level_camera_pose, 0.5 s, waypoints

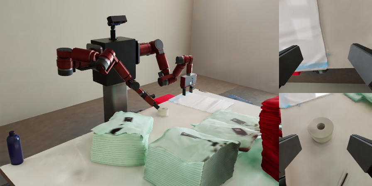R 114 760 1829, 66 71 25, 34 1 -94, 78. L 388 731 2017, 0 100 1, -73 1 -68, 78. Camera 858, 0 34 94, 100 0 0
R529690707566571525534501406078 L597683754500600501427501432078

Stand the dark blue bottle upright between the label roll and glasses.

R507661672572568487488493401078
